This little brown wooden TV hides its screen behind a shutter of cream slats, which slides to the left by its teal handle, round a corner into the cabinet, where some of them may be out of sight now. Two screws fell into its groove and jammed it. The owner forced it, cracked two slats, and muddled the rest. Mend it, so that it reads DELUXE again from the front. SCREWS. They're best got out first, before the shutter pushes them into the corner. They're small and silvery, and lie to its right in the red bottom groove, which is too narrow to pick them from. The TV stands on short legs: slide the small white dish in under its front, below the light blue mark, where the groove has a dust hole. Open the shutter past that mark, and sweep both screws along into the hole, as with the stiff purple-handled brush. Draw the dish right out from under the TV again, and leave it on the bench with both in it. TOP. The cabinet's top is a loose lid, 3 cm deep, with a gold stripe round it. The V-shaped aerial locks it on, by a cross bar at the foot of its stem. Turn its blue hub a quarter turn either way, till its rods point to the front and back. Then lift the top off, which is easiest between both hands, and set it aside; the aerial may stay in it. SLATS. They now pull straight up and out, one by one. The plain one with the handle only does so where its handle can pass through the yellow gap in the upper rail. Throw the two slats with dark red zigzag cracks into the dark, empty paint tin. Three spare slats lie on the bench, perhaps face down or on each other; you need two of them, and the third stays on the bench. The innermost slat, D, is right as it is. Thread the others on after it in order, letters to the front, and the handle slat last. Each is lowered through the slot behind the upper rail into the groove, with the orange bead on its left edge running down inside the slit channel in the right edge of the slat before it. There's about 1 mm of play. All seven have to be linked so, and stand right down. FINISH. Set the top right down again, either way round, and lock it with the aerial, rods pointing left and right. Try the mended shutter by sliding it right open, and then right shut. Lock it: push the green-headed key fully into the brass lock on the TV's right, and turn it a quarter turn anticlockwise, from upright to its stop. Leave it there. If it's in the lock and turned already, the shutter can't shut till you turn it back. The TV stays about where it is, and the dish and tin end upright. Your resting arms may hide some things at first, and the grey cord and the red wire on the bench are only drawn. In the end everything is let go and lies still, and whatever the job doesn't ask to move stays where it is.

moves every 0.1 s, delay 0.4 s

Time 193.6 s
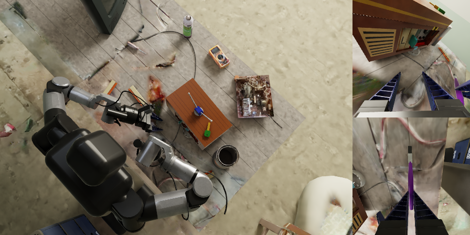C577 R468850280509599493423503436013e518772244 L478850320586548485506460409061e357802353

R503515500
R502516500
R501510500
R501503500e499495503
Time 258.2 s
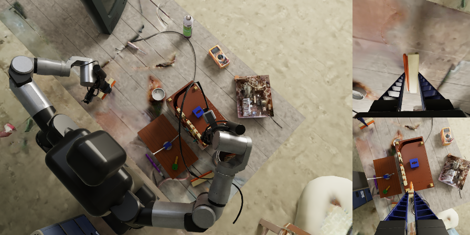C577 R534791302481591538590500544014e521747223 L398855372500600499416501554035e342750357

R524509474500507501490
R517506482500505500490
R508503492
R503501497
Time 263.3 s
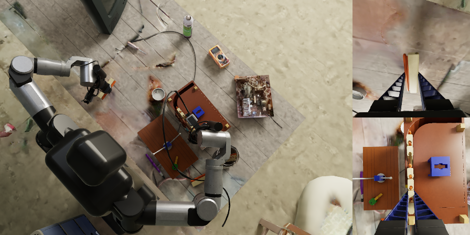C577 R519828309475591532579500561014e523766226 L398855372500600499416501554035e342750357

R500476500
R500464501
R500454501
R500449501
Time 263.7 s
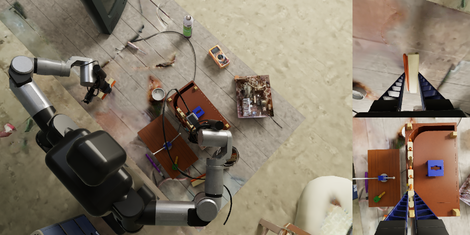C577 R519821309475591532579501561014e523763227 L398855372500600499416501554035e342750357

R501450501
R500461502
R500472502
R500487500
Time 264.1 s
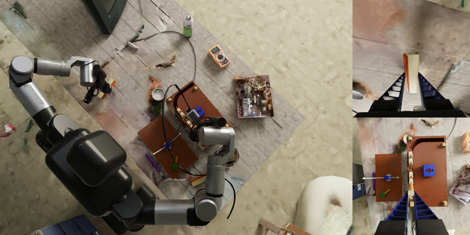C577 R519806309475592531579501561014e523757229 L398855372500600499416501554035e342750357

R499495501
R490500507
R480500515
R469501524e496492514
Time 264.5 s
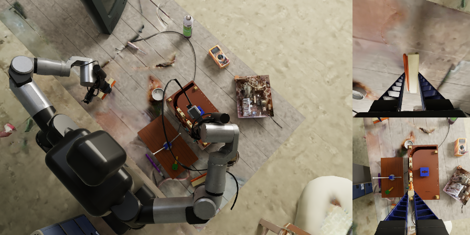C577 R519792309475591532579501561014e521750232 L398855372500600499416501554035e342750357

R465503528e494491519
R471503521
R480502515
R491500508
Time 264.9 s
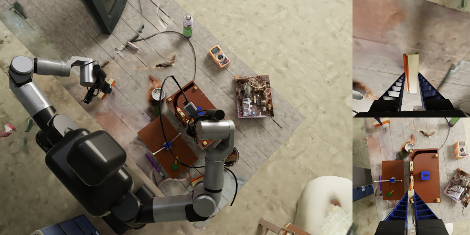C577 R513792314475591532580501560014e521750235 L398855372500600499416501554035e342750357

R497500503
hold
hold
R501500505498500497490
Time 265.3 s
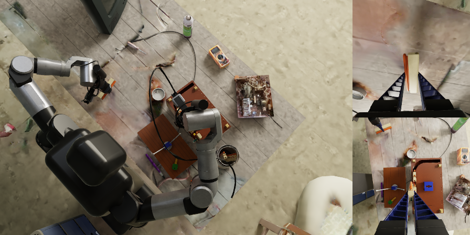C577 R503793322475591532579501561014e519748242 L398855372500600499416501554035e342750357

R502501509495500495490
R501502512493500495490
R502502513492501494490
R502501512493500495490e482484525
R502500510494500496490e482484521
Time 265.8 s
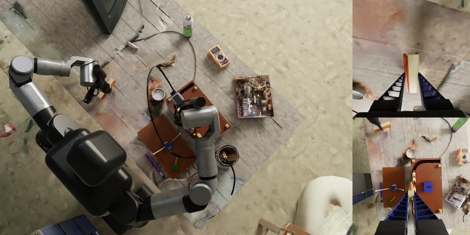C577 R503793323477593530579500561014e517747245 L398855372500600499416501554035e342750357

R504502505497501497490
R500505501
R501506500
R501507499
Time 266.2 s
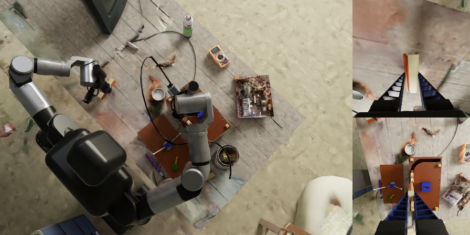C577 R503794328484597520579501561014e511743255 L398855372500600499416501554035e342750357

R500505499500500501490e501495495
R500502499501500502490e502493493
R503499499502501501490
R502500499503500502490
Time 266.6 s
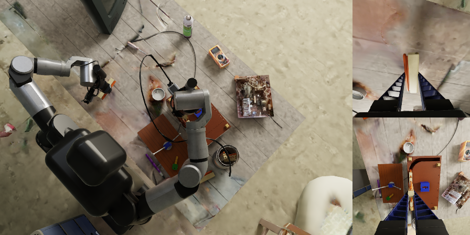C577 R504796329486597518579500561014e509742257 L398855372500600499416501554035e342750357

R501501497504500503490
R502501496504500503490
R503501496504500503490
R503501496504500504490
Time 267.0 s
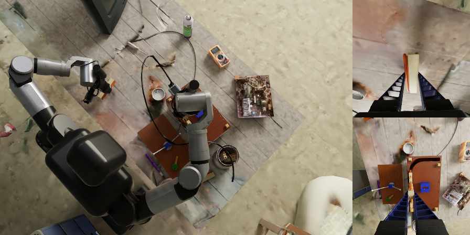C577 R504797329484597520579500561014e510741255 L398855372500600499416501554035e342750357

R503501496504500504490
R503501496504500503490
R503500496504500503490
R503500496504500503490
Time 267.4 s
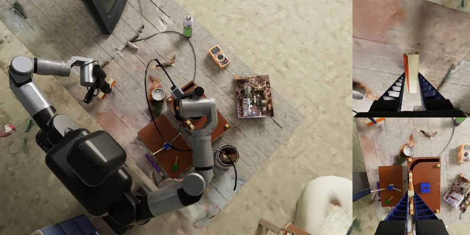C577 R505797328480595526580500561014e514742249 L398855372500600499416501554035e342750357

R501503497502500502490
R500506499
R500505500
R500502499
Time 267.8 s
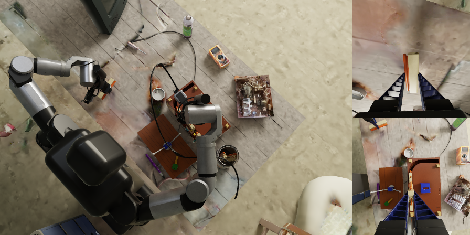C577 R506797326476592531580500561014e517744244 L398855372500600499416501554035e342750357

hold
hold
hold
R500507500
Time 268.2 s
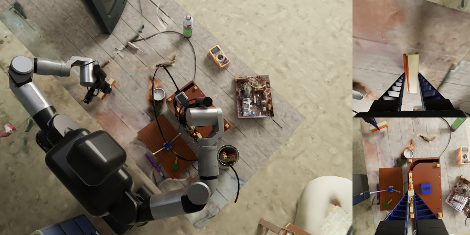C577 R506798326475591532580501560014e517745243 L398855372500600499416501554035e342750357

R500513500
R500518499
R500519499
R500527499
R500534499
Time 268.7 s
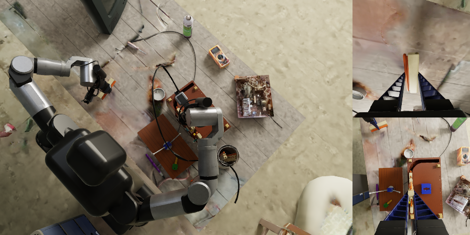C577 R506800326475591532580501561014e518745242 L398855372500600499416501554035e342750357

R500539498
R500538499
R500531499
R500524499e502518499
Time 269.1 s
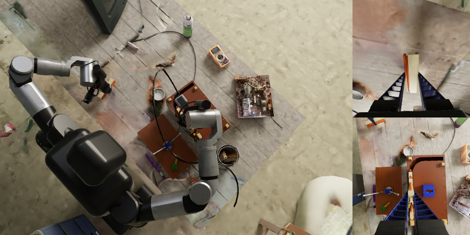C577 R506810326475591532579501561014e519749241 L398855372500600499416501554035e342750357

R500519500e501516499
R499516500
R499508500
R500503500
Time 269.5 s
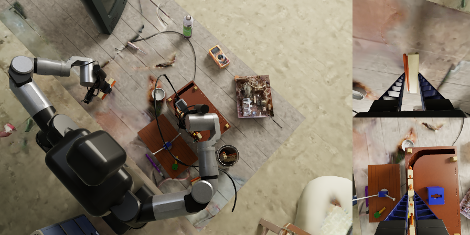C577 R506823325475591532580501561014e520756240 L398855372500600499416501554035e342750357

hold
hold
R500500500500500500514 L503492497496501496490
R500500500500500500514 L506483494492502491490
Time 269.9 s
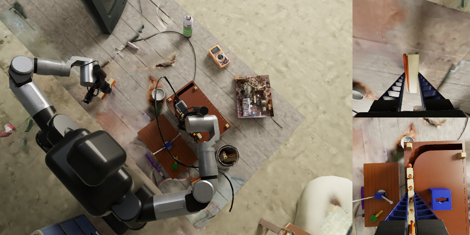C577 R506828325475591532580501560014e520760240 L398855372500600499416501554035e341749357

R500500500500500500511 L509470495487501486490
L512462491482502482490
L514458494482501480490
L513457492481502480490
R500488500 L512458491480502481490
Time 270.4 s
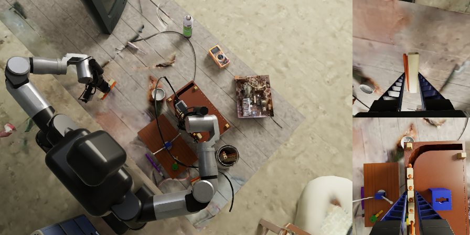C577 R506828325475591532580501561026e520760240 L400850369510599489418514556035e339746355

R500476500 L514457491479502481490
R497471500502498499500 L518458491481503479490
R494474498502496499500 L521458491483503477490
R478473492505488497500 L522458487485503476490
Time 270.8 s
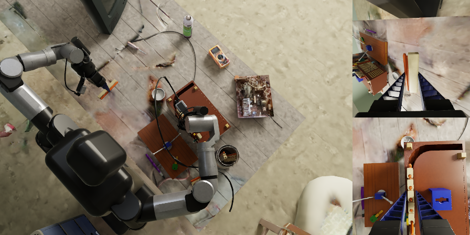C577 R506828325475591532579501561026e520759240 L406832363536584460431553549035e337740351

R466470487508481494500 L523459484486503475490
R455466483509476492500 L517460477494507481490
R471479489506485495500 L507478485499505491490
R490493497502495499500e501503498 L501491493500498495490
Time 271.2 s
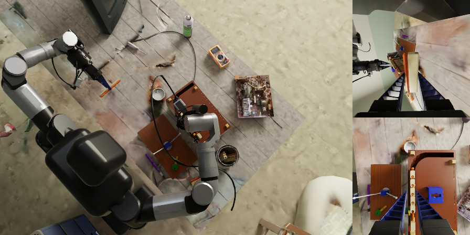C577 R504818324474591533576498565026e520755239 L415812358557554438457584534035e338744353

R481485491504489497500e501501495 L503482483502497491490
R461470484509478493500 L503467469505498486490e449553467
R452463481511473491500 L503454458508499482490e442563458
R452464481510474491500 L497450464510496482490e443558454
